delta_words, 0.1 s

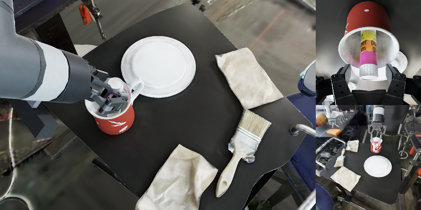R -88 417 249, 39 84 37, -68 -1 74, 55. Camera 541, 0 89 45, 100 0 0

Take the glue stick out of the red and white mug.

R up 1 close 4
